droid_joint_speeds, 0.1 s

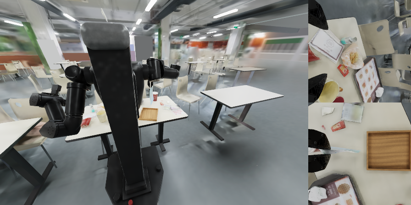R joints -69 -58 60 -91 7 -40 100, 449 -299 275, 0 1 -100, 37 93 1, 9. L joints 33 8 60 -141 1 44 -76, 268 443 242, 75 -30 -58, -39 -92 -2, 92. Camera -675 -53 708, 84 -22 -49, -25 -97 0

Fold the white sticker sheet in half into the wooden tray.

[0.00, 0.00, 0.00, 0.00, 0.00, 0.00, 0.00, 1.00, 0.00, 0.00, 0.00, 0.00, 0.00, 0.00, 0.00, 0.00]
